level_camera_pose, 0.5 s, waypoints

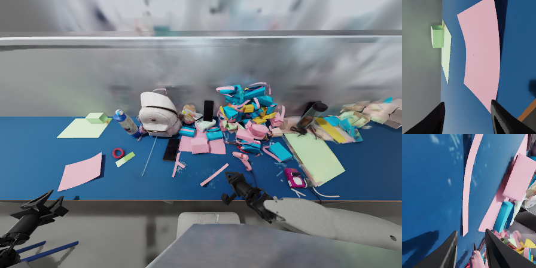R 139 598 170, -42 60 68, -43 -79 44, 30. L -647 558 72, -20 40 89, 16 91 -37, 49. Base. Head 0 54. Camera 648, 0 81 59, 100 0 0
R535649293458560568457421544030 L338640268480540589516591463049 B500500500 E500500

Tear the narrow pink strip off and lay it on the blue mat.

R537646292458561567457421544045 L338640268480541589516591462050
